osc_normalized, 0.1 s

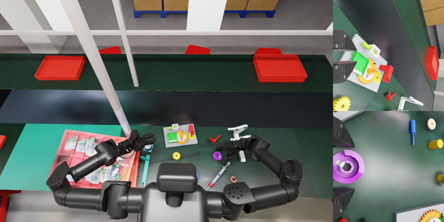R 356 -314 25, -8 49 -87, 99 17 0, 79. L 421 137 174, 55 -65 -53, -77 -64 0, 19. Camera -89 12 1319, 53 3 -85, 3 -100 -2

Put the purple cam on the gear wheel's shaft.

[-0.006, 0.002, -0.008, 0.000, 0.000, 0.000, -0.48, 0.000, 0.000, 0.000, 0.000, 0.000, 0.000, 0.64]
